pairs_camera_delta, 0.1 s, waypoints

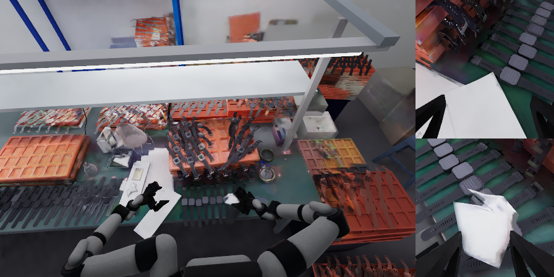R 150 338 1108, -64 11 76, 52 -66 54, 49. L -239 304 1109, 69 0 72, 55 65 -52, 88. Camera 1179, -1 -63 -78

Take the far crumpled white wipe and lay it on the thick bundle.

R: position x=-18 y=+0 z=-2 rotation rx=+0.3 ry=-3.8 rz=-4.8 grip=-3 | L: position x=+23 y=+3 z=-6 rotation rx=+0.2 ry=+1.4 rz=+1.8 grip=+2
